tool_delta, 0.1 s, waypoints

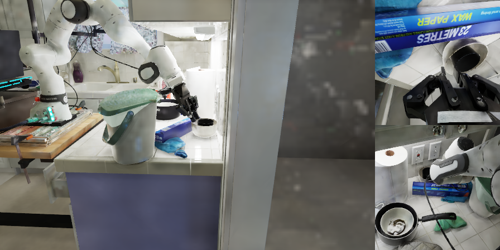R 34 303 997, 47 88 -11, 57 -20 80, 22. Camera 396, 0 32 95, 100 0 0

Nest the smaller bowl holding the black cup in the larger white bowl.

R501498500500500499501
